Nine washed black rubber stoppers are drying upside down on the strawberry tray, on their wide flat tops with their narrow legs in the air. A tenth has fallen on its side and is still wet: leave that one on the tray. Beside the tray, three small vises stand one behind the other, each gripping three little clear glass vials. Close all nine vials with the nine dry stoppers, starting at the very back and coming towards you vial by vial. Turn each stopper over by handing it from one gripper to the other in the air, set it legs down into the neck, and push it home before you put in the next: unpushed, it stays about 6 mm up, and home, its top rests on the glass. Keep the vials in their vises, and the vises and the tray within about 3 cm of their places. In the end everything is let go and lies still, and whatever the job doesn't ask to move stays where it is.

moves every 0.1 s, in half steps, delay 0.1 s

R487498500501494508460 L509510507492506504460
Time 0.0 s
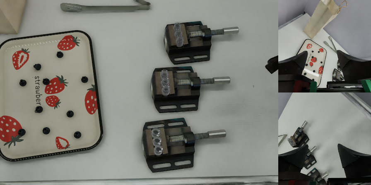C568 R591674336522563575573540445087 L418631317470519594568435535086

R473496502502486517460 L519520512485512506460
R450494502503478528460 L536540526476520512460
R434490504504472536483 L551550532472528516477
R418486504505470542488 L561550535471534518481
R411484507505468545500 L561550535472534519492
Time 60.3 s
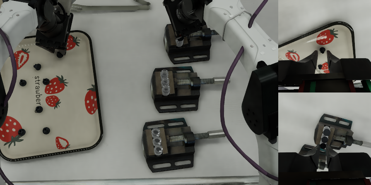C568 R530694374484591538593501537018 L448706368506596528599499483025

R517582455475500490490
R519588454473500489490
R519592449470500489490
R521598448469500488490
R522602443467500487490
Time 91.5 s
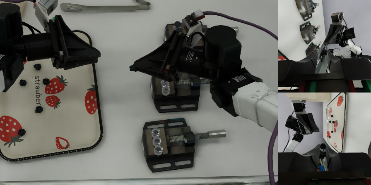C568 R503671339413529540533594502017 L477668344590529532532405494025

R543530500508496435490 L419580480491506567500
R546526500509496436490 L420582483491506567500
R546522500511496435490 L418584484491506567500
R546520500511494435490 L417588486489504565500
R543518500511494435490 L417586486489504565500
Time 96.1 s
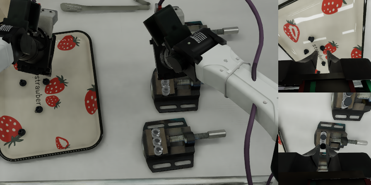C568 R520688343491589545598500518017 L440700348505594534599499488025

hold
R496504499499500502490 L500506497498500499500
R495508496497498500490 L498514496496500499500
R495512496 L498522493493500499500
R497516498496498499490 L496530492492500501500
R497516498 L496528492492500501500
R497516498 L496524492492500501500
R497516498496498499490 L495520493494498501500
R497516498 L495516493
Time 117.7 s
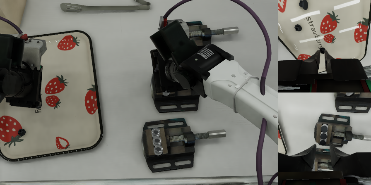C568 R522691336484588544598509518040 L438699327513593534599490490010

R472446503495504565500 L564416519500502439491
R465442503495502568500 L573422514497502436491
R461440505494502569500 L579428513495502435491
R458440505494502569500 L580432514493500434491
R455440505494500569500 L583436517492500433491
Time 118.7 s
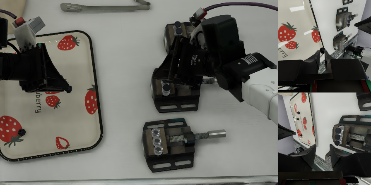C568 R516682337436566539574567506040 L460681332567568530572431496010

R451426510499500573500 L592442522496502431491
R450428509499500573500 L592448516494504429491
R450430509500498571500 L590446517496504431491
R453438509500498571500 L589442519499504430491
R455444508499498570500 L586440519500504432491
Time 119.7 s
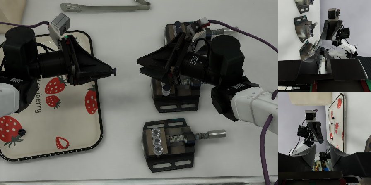C568 R504675341412518544518598495040 L486675338594517531516402508010

R483458492506494535500 L526452500510504467491
R481456488507494526500 L516456500514504475491
R478466486506494518500 L509470495511504483491
R480474484506494512500 L501478496510502490491
R481480485505496509500 L498484496508502493491
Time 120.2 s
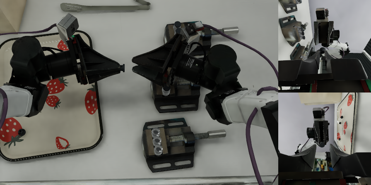C568 R500672340410505543504600496040 L490671338595503530501400507010

R483486489502498507500 L499492494505502497491
R486490492 L498494496
R488494493 L500498497
R489494494
R492494497
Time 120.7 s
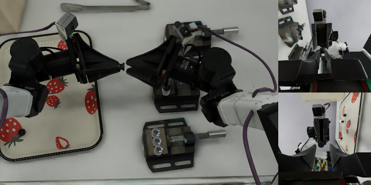C568 R497671338409503542502600497040 L490669338595500530499400504010

R496494499
R498494499
R498494499
R498494499
R498494499
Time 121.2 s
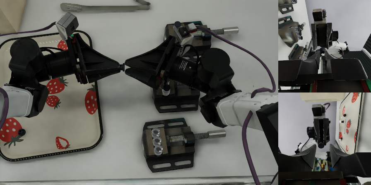C568 R497671338409503542502600496040 L490669338596500529499400504010

R498494499
R500494497
R500494497
R500496497
hold
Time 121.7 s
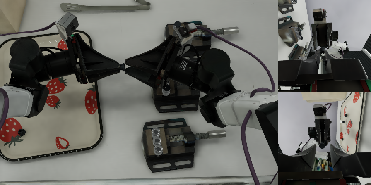C568 R497670338409502542500600497040 L490669338596500529499400504010

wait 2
R497498498
R492496497
R492496497
R494496498
R498498503
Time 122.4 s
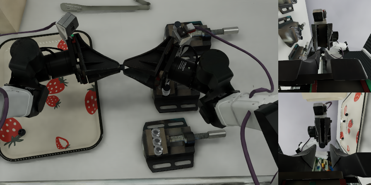C568 R496670338409502541500600497040 L490669338596500529499400504010

R501498506
R501496506
R501498506
R501498506
R501496506
R501496506
R499496504
R499494504
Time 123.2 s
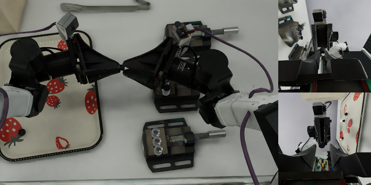C568 R495670337409502541501600496040 L490669338596500529499400504010

R500492503
R500492503
R500492503
R500492503
R499494502
R500496500
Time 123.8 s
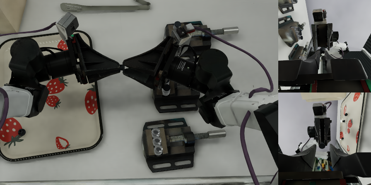C568 R495670338409502542501600496040 L490669338596500529499400504010

hold
hold
R503498500
R507498501
R504498501
R504498498
R502498497
R502498497
R502498497
R502498497
R502498497
R502498497
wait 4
R501502498500500500460
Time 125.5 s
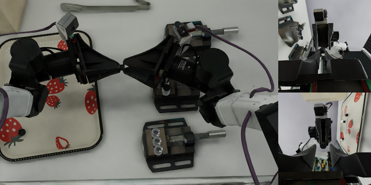C568 R496669338409502542500600497040 L490669338596500529499400504010

R501502498500500500460
R501502498500500500475
R500500497500500500484
R501502498500500500484
R501502498500500500484
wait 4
L500500500500500500516
L500500500500500500516
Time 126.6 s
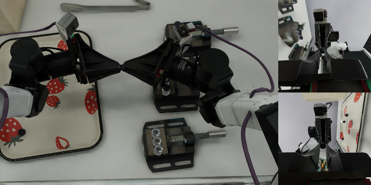C568 R496669338409502542501600497017 L490669338596500529499400504011

L500500500500500500514
hold
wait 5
R503500500 L491500498
R507500501 L483500499
R512502497501498488490 L472502496501500511500
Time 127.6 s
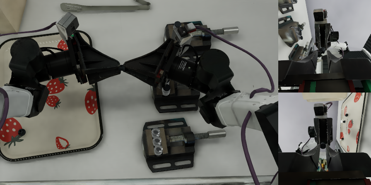C568 R496669338409501542500600498017 L490669338596500529499400504025

R517506495503498477490 L462504493503500522500
R519512482504496462490 L445508482503500538500
R521522473505496451490 L433502473507502546500
R522536466504494442490 L423510465508502552500
R523548464504494437490 L417522460505504555500
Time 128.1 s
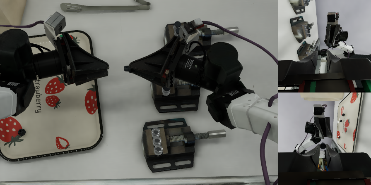C568 R500666335410511542513599502017 L482671337593516533516401503025

R523554464503494434490 L416540452500504558500
R523552467503496434490 L414546448499504560500
R521552463505496432490 L414544445500504561500
R520550458505494432490 L412538447502502560500
R523548457506494431490 L411534448504502559500
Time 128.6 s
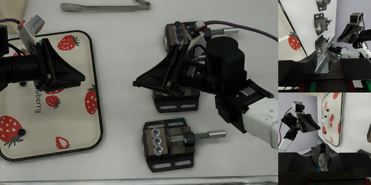C568 R504670328417538540544590506017 L467676331583546533548412501025

R526546460507494432490 L411530451506502561500
R528542461507496432490 L409528454507502559500
R531540461507496432490 L411526458507502559500
R531538461507496432490 L408526461507500559500
R534536463510496432490 L410528463507500559500
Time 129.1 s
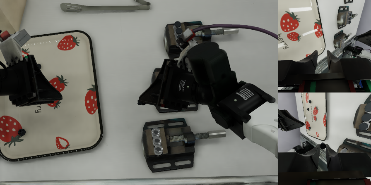C568 R506676319433563539571569511017 L452683323562571534575434500025

R536536464510496432490 L410534463507500559500
R537534466512498433490 L410540460506498561500
R538532471511498435490 L415550456501498557500
R536530477510498439490 L424548461501496551500
R534530486508500445490 L435540469501496544500
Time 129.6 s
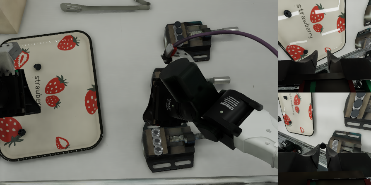C568 R509680311454579541589542518017 L438689317535586538593464497025

R529526495505500458490 L455526480502496530500
R527524498505500461490 L465520490505498527500
R521520499507500462490 L472518496506498525500
R514516498507498462490 L475520496506498525500
R512516497504498465490 L480518497507498523500
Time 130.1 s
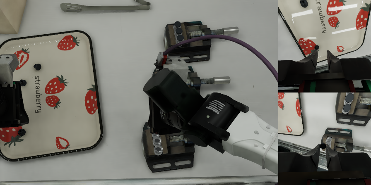C568 R511684309470585543595524519017 L430695313517591537598482499025

R517514501505498468490 L483514499507500521500
R519510502504500472490 L486508502508498516500
R516510502505498474490 L489508504509498515500
R512510501504498472490 L492510504507498513500
R510512503504498472490 L493512502507498513500
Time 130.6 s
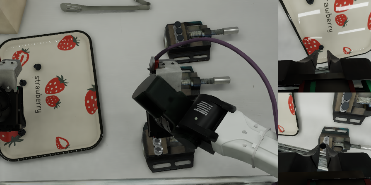C568 R512686308478587544597514520017 L428698312507592538600493498025

R510510503504498475490 L495508503507498511500
R510506503503498480490 L496504505505496507500
R510502503504498482490 L499498504505496504500
R509502505502498484490 L501498506506496502500
R508502503501498486490 L502498504
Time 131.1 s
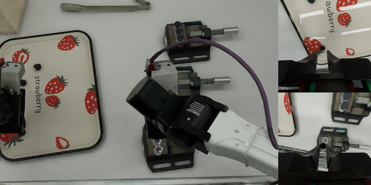C568 R512687308483588545598508520017 L427700312503592538600498497025

R508502503501498488490 L502498504506496499500
R508504499500498490490
R506502499501500493490
hold
hold
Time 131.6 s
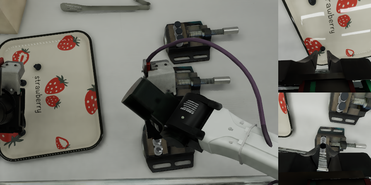C568 R513687308488588545598502521017 L427699313502591541600499498025

hold
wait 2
R497506498497500500490 L500508497494502501500
R497512495496498499490 L499516494490502500500
R497518495 L501526493484502500500
R497522495495498496490 L500534490482502501500
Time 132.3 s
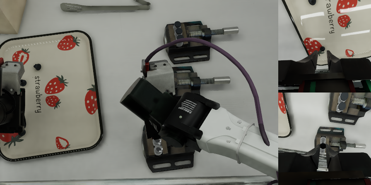C568 R513688308489589545598501521017 L428700312502592540600498499025

R497520495494498498490 L499532489482502501500
R497520495494498498490 L499528492484500500500
R495520496494500498490 L499520494487500500500
R495518496 L499518494490500500500
R495520496494500498490 L500512497493500499500
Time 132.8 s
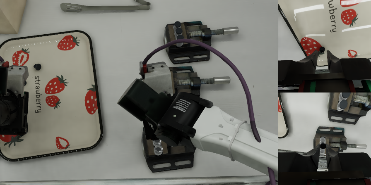C568 R514691308492590543598498521017 L428705311502595531600499499025

R494520498494500498490 L498506499
R496526499495500496490 L498506499
R497532498495500493490 L500506497
R510540490492500491490 L500506497
R520542485490500490490 L500506497
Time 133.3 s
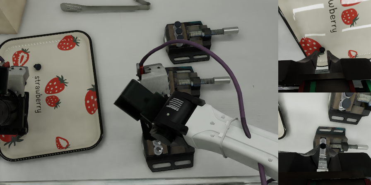C568 R513693308494591542598496522017 L428706311502595531600499499025

R530544478489500489490 L498504499
R537550473488500486490
R542556469487500485490
R545558469485500483490
R547562466485500480490
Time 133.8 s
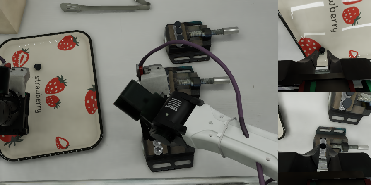C568 R513694308494591542598496522017 L428707310501596529600499499025

R552566462483500479490
R556568460482500478490
R560572458481500475490
R562576457478500473490
R562576457478500473490
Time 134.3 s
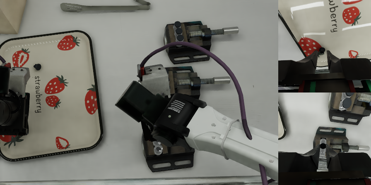C568 R513694308493590543598497522017 L428707310501596529600499499025

R560576458478500473490
R562576457478500473490
R562576457478500473490
R560576458478500473490
R562576457478500473490
R560576458478500473490
R560576458478500473490
R560576458478500473490
R546556467485500480490 L500500500500502500476
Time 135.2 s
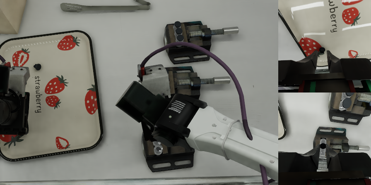C568 R513694308493590543598498522017 L428706310501596529600499499025

R530538478490500490490 L500500500500502500476
R514518488496500499490 L500500500500502500485
R502500497501500506490 L500502500500500500491
R504502495 L500500500500500500491
R505504497 L500500500500500500491
R505504497499500504516 L501488506507500501491
R504504495499500504516 L501476511513500500491
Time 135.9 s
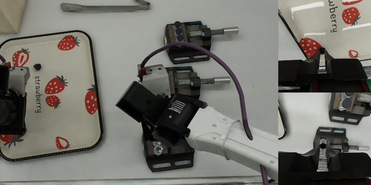C568 R513694308493590543598498522017 L428706310501596529600499499010

R502488497504500508515 L500460516521500499491
R502472497507502513500 L501444521531500499491
R501464498504502524509 L505440519524500488491
R500466500503502532509 L509446512514500475491
R499470507495504542506 L526446513502502461491
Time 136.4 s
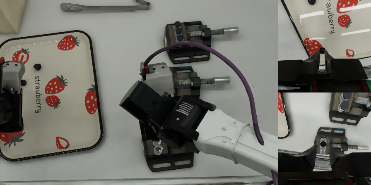C568 R513690308487588546598503522037 L427699313503592540600497499010

R496472512492504549500 L544444512497504452491
R488470521490502555500 L570442517496510444491
R480468525489498560500 L585446518494510439491
R473466527490496561500 L595452516491508437491
R471466531491494564500 L600452518491506434491
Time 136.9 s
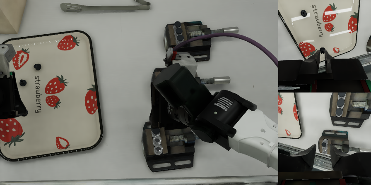C568 R515684313467583545595530514040 L433689318526588540596472497010

R467468530491492564500 L602450522492504433491
R465464531492492565500 L606450524492504433491
R463460534494492566500 L607450528493504431491
R463460534494492569500 L611446533496504431491
R462460536494494569500 L611444536497504432491
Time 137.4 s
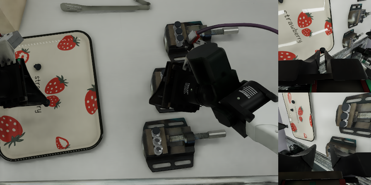C568 R514680321444571543581558510040 L447683323555576535581442499010

R463464537493494568500 L612440539499504430491
R462464536493494568500 L612440539499504430491
R462462536491494569500 L610442538499504430491
R463460537493494571500 L609446532497506429491
R463456537494494569500 L607454525494506429491
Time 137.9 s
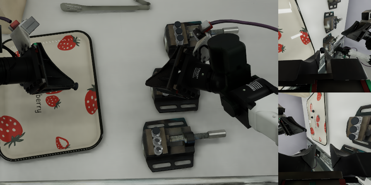C568 R511677331425550542557582503040 L464677331577553534557418500010

R462454536496494570500 L605458521494508429491
R461450530498494567500 L601454520495508432491
R469454517501494554500 L576456514501508447491
R473454509502494552500 L565452508502508448491
R476454504503494551500 L556452503504508450491
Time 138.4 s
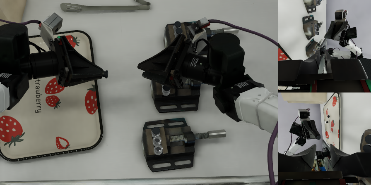C568 R505675339414526543528596497040 L481675337591527532526404505010

R479462501503494545500 L549462495502508456491
R484474495500494538500 L544470489502508461491
R485472486503494535500 L536466483504508465491
R479472478505492527500 L525468481507506475491
R477478474504492518500 L516478477505506484491
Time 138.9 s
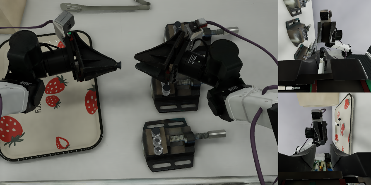C568 R502672343411508545507600496040 L488672340595506531505400505010

R480482474503492512500 L508484476503504490491
R483488476504494508500 L504490478502504494491
R485494480502496507500 L504496478501504496491
R488498483 L504502478
R487500485 L505500481
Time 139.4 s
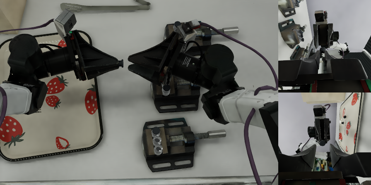C568 R498670340409503542502600497040 L489669340595501531500400503010

R488502486 L505498487
R493502487 L503496492
R496502489 L500498497
R499502489
R500502490
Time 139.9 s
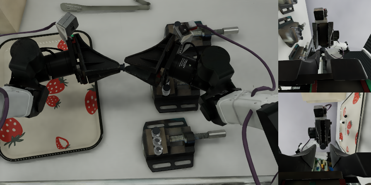C568 R496670339409503542502600497040 L490669338596500529499400503010

R500502490
R500502490
R500504490
R499502492
R498500493
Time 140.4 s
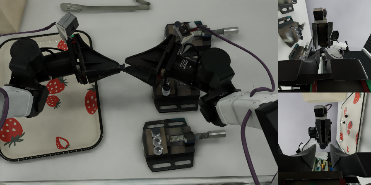C568 R497670339409501542500600498040 L490669337596500529499400503010

R498500496
hold
hold
hold
R500502500498500499460
R500502500498500499460
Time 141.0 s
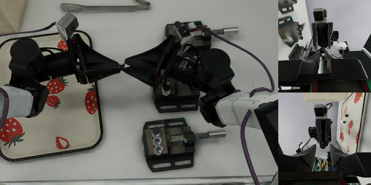C568 R496669338409501542500600498034 L490669337596500529499400503010

R500502500498500499474
R500502500498500499484
R500502500498500499484
R500502500498500499484
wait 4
L500498500500500500516
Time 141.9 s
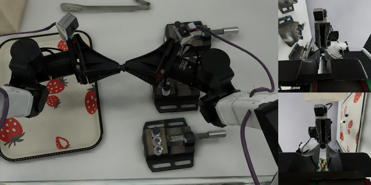C568 R496670338409501542500600497017 L490670337596500529499400504010

L500498500500500500516
L500498500500500500514
R500496500
R500492500
R500492500
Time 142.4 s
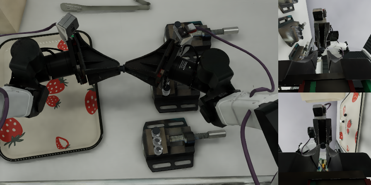C568 R496671338409503542501600495017 L490670337596501529499400504025

R500492500
R500492500
R500492500
R504492501 L493496499
R508492499 L484496500
R515494497506500489490 L473500499501500511500
R521496493508500481490 L463506502503498522500
R526502483510498465490 L442514506502498537500
R531514473509498453490 L431524510501498547500
R534532466506498444490 L420536514498500554500
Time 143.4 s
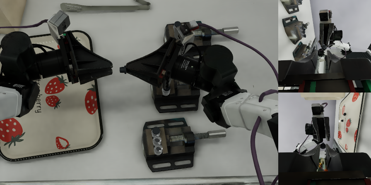C568 R498668336409508541509600501017 L484668337595509531509400501025

R534546460502498438490 L415548512494500559500
R532554462501498437490 L412560502490502561500
R531552463502500436490 L408566497489500563500
R527546463505498435490 L407564493489500563500
R526540460507498437490 L405564494490500561500
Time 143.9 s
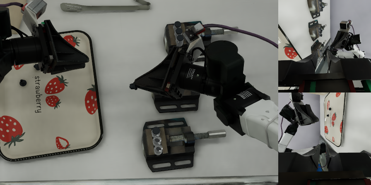C568 R503671327414534539539592505017 L469671342586538534541409499025

R531538461507500437490 L404564499492500562500
R532538462508500435490 L404566503492500562500
R534536463508500435490 L404570506489498563500
R536534464508500435490 L401570509489498563500
R537532466509502436490 L400568511490496561500
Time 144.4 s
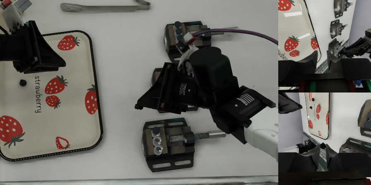C568 R505676317429559537567573512017 L454678343567565535570429499025

R540530465511502435490 L398566514492496562500
R540530468512502436490 L398566517495496562500
R541526471512504436490 L398564520495496562500
R541526476512504439490 L404564519494496559500
R539526482512506443490 L413558521497494553500
